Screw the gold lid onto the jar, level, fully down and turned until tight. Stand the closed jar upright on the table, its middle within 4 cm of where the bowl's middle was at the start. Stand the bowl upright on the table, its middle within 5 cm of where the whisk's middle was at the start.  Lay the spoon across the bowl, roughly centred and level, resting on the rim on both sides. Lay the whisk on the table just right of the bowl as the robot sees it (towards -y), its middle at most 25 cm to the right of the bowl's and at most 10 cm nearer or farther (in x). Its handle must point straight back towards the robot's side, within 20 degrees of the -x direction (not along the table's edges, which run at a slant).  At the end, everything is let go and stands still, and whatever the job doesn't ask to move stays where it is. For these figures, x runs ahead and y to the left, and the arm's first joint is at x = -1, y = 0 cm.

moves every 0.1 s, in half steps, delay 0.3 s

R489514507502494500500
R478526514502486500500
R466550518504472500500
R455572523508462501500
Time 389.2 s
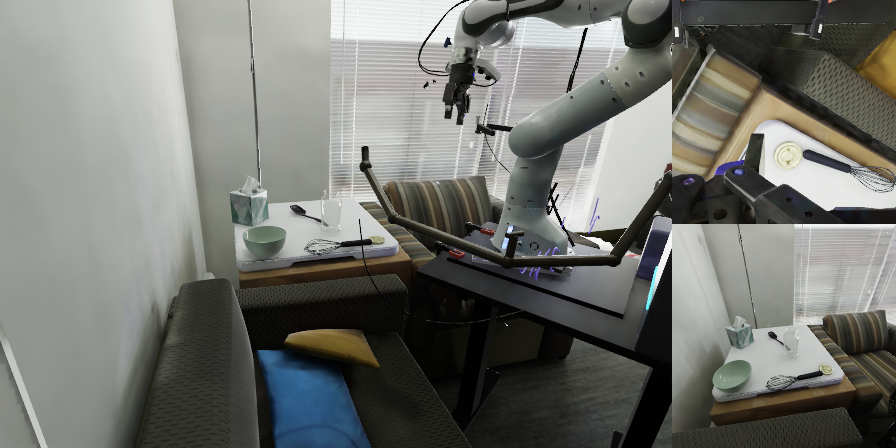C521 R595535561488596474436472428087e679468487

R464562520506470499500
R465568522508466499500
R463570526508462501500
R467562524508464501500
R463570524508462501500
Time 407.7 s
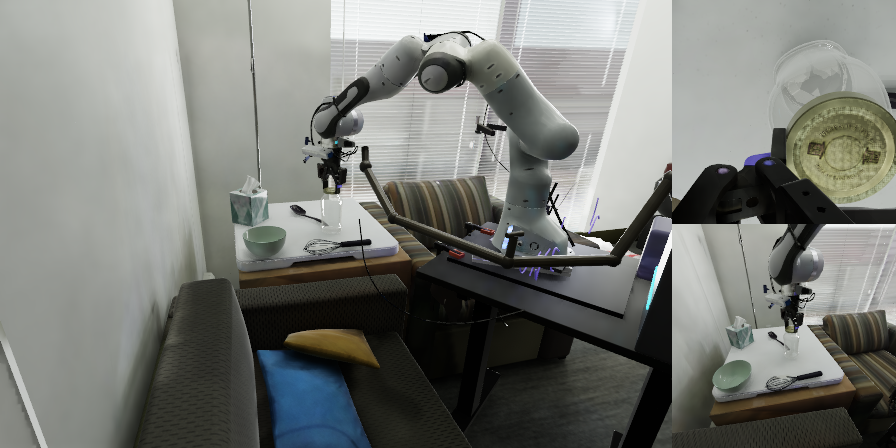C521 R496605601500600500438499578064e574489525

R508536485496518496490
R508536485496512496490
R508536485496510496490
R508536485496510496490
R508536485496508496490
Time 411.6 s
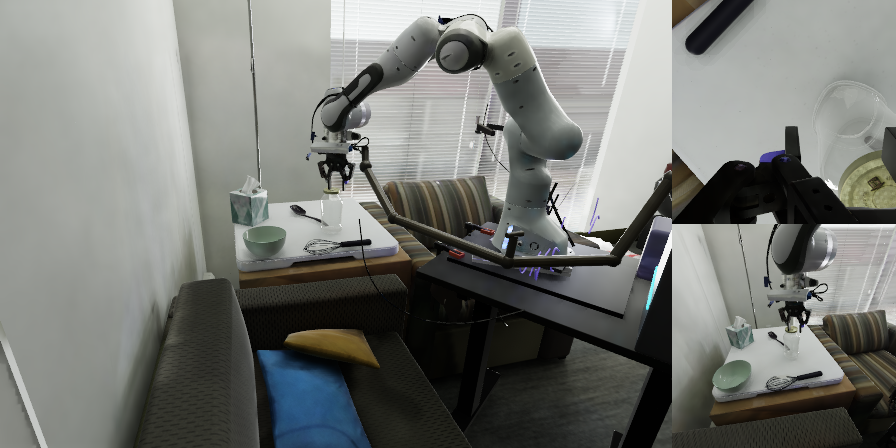C521 R503597584503600500403503525051e584477518

R530486447503434506500
R530486447503434506500
R530486447503434506500
R530486447503434506500
R528486447503434506500
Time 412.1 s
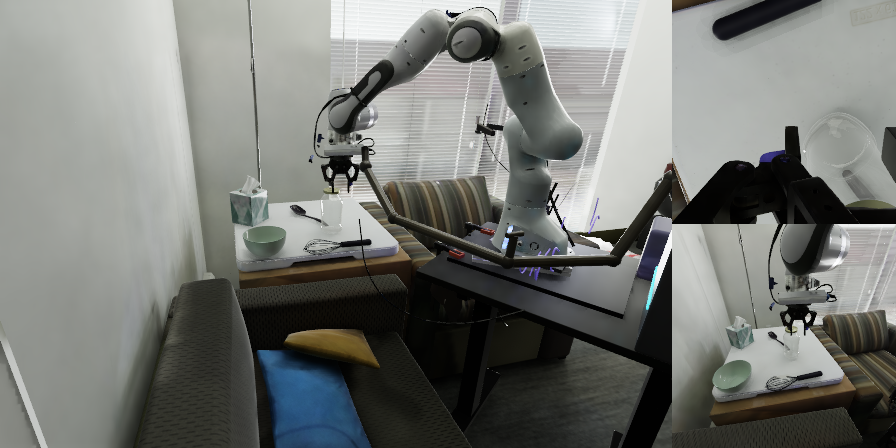C521 R506597577502600501401502488051e589472517

R528486447503434506500
R528486449503434506500
R526488451503434508500
R523490454503434508500
R521496460503434508500
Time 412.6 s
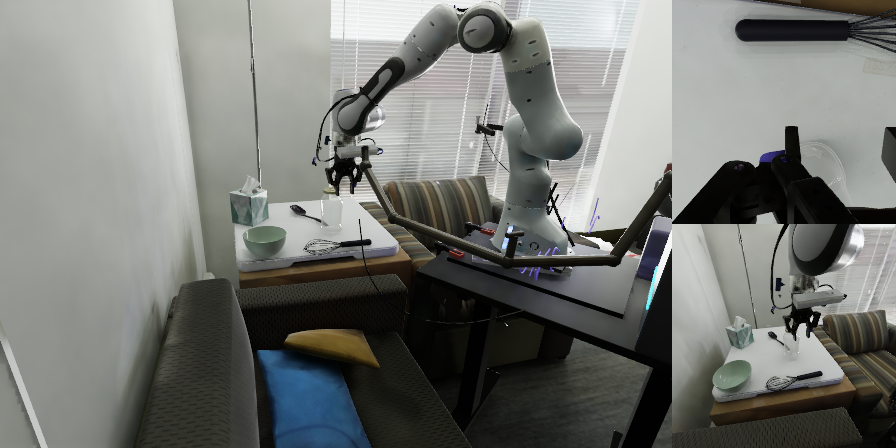C521 R510597569502600501411502454051e594468517

R518500466503434508500
R513508475503434508500
R510514483503434508500
R507522491503434508500
R502526496503434508500
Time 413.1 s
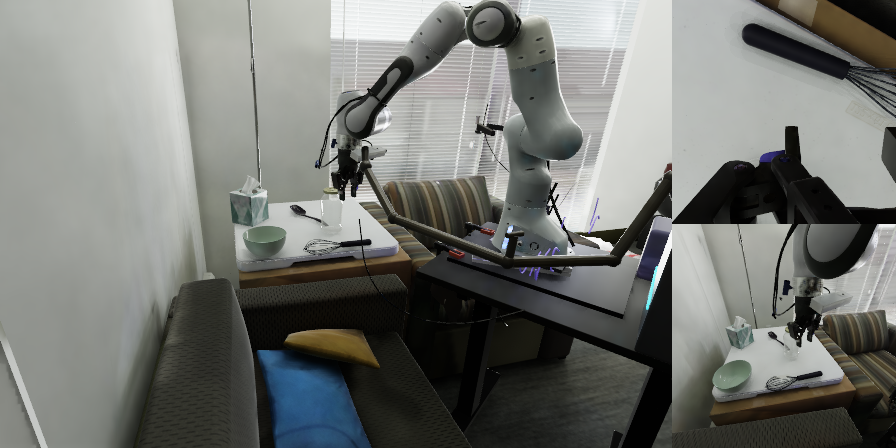C521 R512599563500600501433501426051e597466517

R500532498503434508500
R498538500503434508500
R496544500503436508500
R494546497501436508500
R494546497501436508500
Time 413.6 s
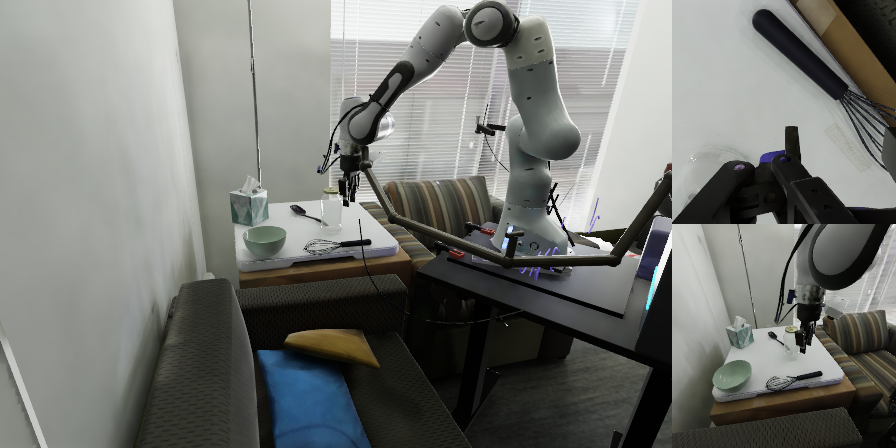C521 R513605562499600500465500406051e596467519

R492544497501436508500
R490540499503438510500
R488536499503444510500
R488528499503454510500
R490522497501460508500
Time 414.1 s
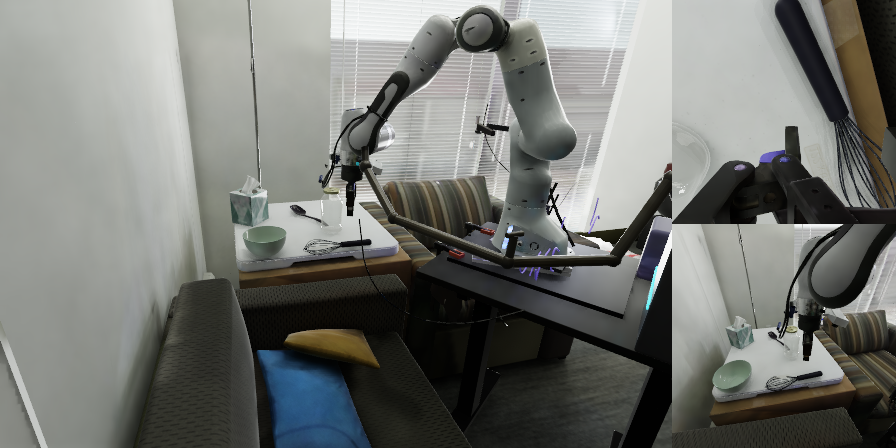C521 R514613562499600499501499400051e592470522

R491516495501464508500
R491514495501466508500
R488510497503470510500
R490510499503472510500
R490510497503472510500
